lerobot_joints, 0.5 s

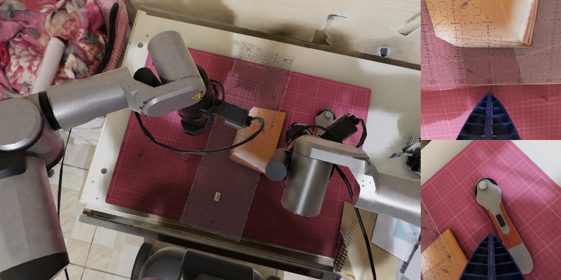R joints -80 -51 79 -116 -51 88 39, 418 -144 57, 45 -19 -87, -62 -77 -15, 0. L joints -79 53 -71 -88 -88 -73 -46, 411 102 54, -2 -21 -98, -100 9 0, 0. Camera 194 53 891, 20 4 -98, 23 -97 1
{"right_j1.pos": -80.5, "right_j2.pos": -51.0, "right_j3.pos": 79.0, "right_j4.pos": -116.4, "right_j5.pos": -51.4, "right_j6.pos": 87.5, "right_j7.pos": 39.0, "right_grip.pos": 0, "left_j1.pos": -78.9, "left_j2.pos": 53.1, "left_j3.pos": -71.0, "left_j4.pos": -88.4, "left_j5.pos": -87.7, "left_j6.pos": -73.1, "left_j7.pos": -46.0, "left_grip.pos": 0}

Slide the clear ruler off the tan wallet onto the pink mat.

{"right_j1.pos": -75.1, "right_j2.pos": -48.2, "right_j3.pos": 63.5, "right_j4.pos": -102.3, "right_j5.pos": -70.1, "right_j6.pos": 84.7, "right_j7.pos": 52.6, "right_grip.pos": 0, "left_j1.pos": -78.9, "left_j2.pos": 53.1, "left_j3.pos": -71.0, "left_j4.pos": -88.4, "left_j5.pos": -87.7, "left_j6.pos": -73.1, "left_j7.pos": -46.0, "left_grip.pos": 0}
